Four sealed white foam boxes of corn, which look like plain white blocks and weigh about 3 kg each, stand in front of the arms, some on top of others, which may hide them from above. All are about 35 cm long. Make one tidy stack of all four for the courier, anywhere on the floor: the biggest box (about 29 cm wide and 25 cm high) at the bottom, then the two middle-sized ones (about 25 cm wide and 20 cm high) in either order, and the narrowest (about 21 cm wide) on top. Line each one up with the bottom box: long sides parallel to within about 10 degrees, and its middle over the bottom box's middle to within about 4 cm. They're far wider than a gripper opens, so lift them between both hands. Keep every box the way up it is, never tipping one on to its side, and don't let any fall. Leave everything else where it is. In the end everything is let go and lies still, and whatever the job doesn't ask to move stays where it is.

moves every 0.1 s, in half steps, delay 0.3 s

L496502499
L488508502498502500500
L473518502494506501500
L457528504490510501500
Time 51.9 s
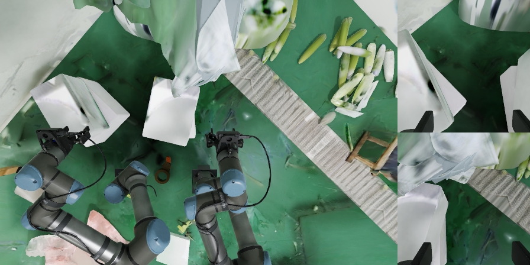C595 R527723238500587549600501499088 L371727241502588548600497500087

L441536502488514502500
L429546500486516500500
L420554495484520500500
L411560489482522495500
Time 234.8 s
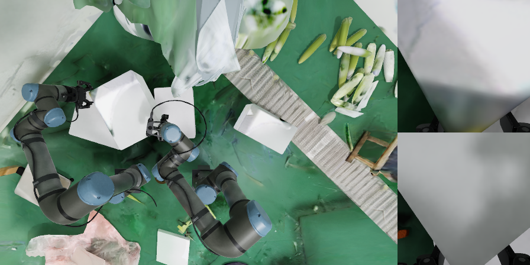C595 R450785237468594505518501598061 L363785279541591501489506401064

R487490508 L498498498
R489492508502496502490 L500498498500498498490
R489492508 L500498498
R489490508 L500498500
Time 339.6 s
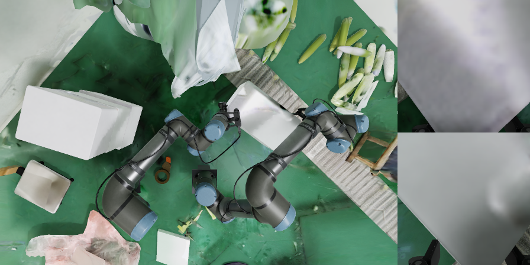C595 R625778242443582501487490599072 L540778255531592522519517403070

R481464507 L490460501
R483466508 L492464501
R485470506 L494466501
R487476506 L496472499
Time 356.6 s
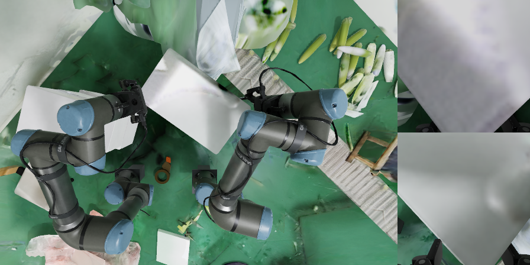C595 R540693259444583498486492599068 L454692270530593521521515403065

R469488518 L482490514
R469488520 L482490514
R467488518 L482490514
R467488520 L480490513
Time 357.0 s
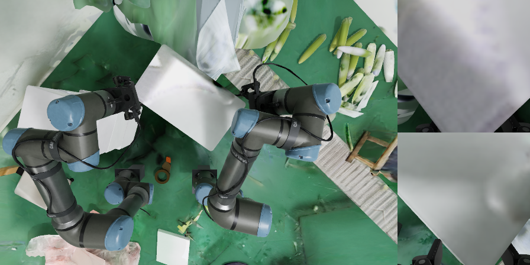C595 R535691262444583498486492599067 L449691273530593521521515403065

R467490518502498502490 L480490513
R467490518 L480490513
R467490518 L480490513
R467490518 L482490514
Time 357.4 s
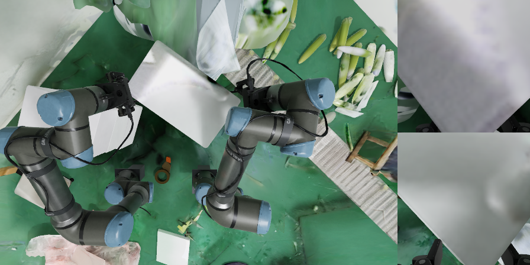C595 R530691265444583498486492599067 L444690276530593521521515403065

R467490518 L482492512
R467490516 L482492512500500498490
R476490511 L489494507
R477490509 L491492507
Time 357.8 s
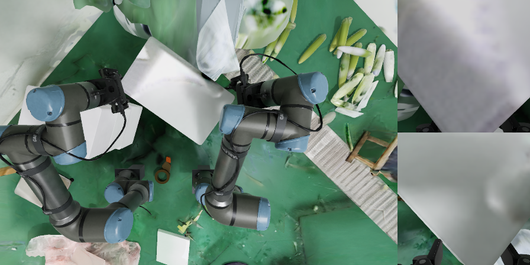C595 R526690267444583498485492599067 L439689278530593521521515403065

R476492511 L491492507
R474492510 L489492507
R479492509 L491494507
R479492509 L493494505
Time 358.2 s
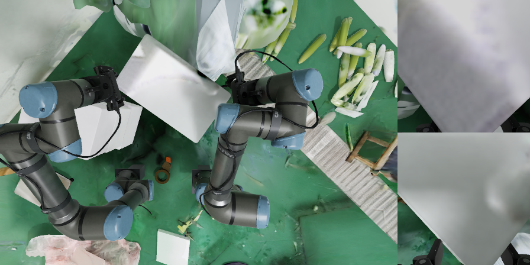C595 R522689269444583498485492599067 L436689280530593521521514403064

R476492511 L491494507
R481492507 L495494503
R483492506 L495494503
R483492506 L497494504
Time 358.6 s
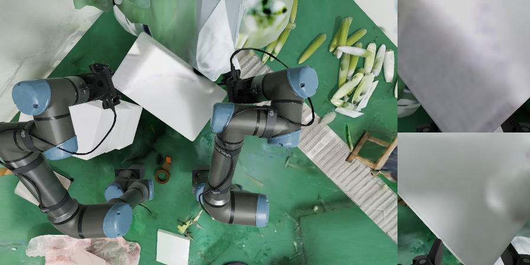C595 R519689271444583498485492599067 L433689281530593521521514403064

R481492507 L495494503
R483492508 L497494504
R483492506 L498494502
R487492504 L500494502
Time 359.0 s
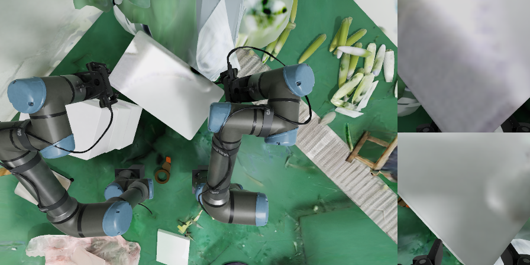C595 R517689272444583498485492599067 L431689282530593521521514403064

R487494504 L500494500
R487494504 L502494500
R485494504 L500494500
R487492504 L502494500
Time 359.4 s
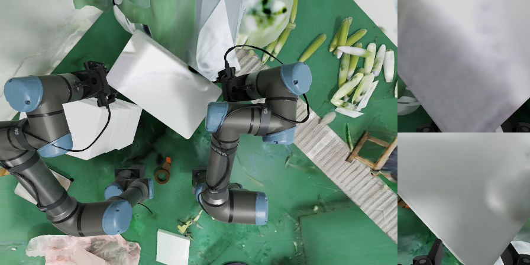C595 R516689272444583498485492599067 L430689283530593520521514403064

R488492502 L502494500
R488492502 L502494500
R488494502 L502496500
R490492503 L504494501
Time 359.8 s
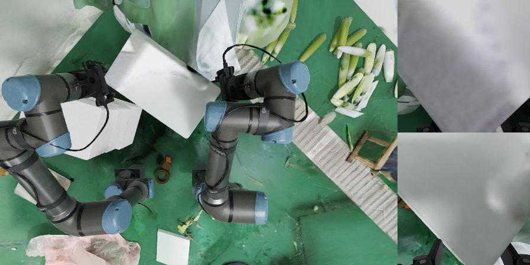C595 R515689273444583498485492599067 L429688283530593521521514403064

R490492501 L504494501
R488492502 L504494501
R488494502 L502494500
R488492502 L502494500
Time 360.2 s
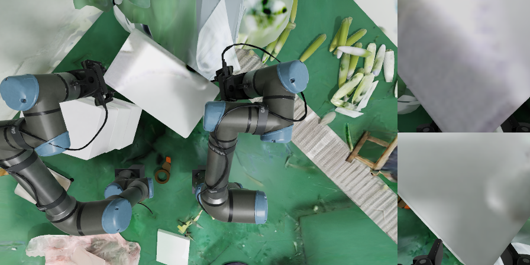C595 R514689273444583498485492599066 L428688284530593521521514403064

R488492502 L504494501
R490492503 L504494501
R490492503 L504494501
R490492501 L504494499
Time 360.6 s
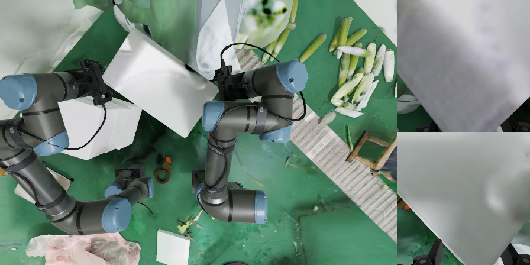C595 R513689274444583498485492599066 L427688284530593521521514403064

R490494501 L506496499
R492494501 L506496499
R492492501 L508496499
R492492499 L508494499
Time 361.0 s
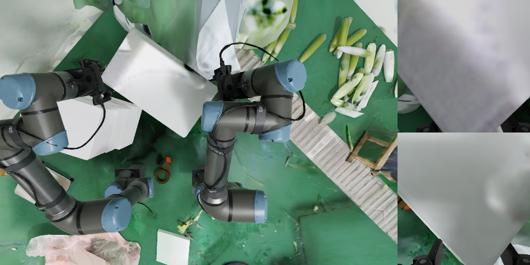C595 R513689274444583498485492599066 L426688284530593520521514403064

R492492499 L508494497
R492492499 L508494497
R492490499 L508496497
R492490499 L508494497
R492492499 L508494497
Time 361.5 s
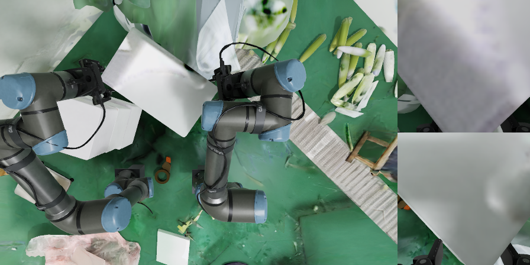C595 R513689274444583498485492599066 L426688284530593520521514403064

R494492501 L508492497
R494492501 L508494497
R492492499 L508494497
R492494499 L508494497
R492494499 L508494497
R492492499 L508494497
R492492499 L508494497
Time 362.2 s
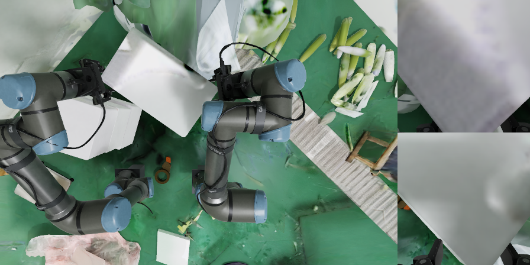C595 R513689274444583498485492599066 L426688284530593520521514403064

R490490501 L506494499
R488490502 L502494500
R483490504 L498492502
R479492505 L495492503
R477494507 L491494505
R473494508 L487494504
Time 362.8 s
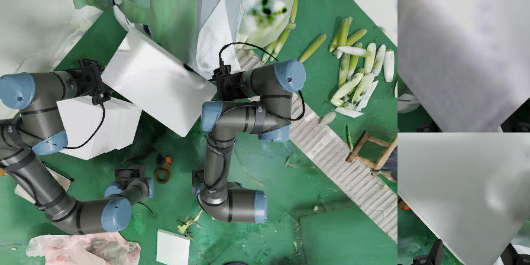C595 R512689274444583498485492599066 L425688285530593520521514403064

R468494510 L483494506
R466492509 L481494507
R464492511 L479494509
R464492511 L479494507
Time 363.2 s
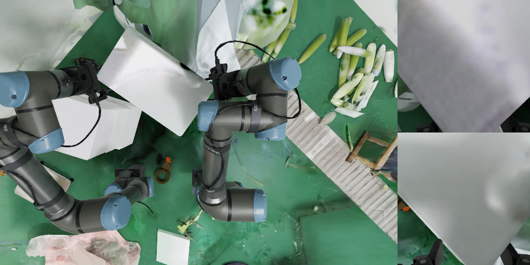C595 R509688275444583498485492599066 L422688286530593520521514403064

R462492511 L479494507
R464492509 L479494507
R462492509 L479494507
R462494509 L479494505
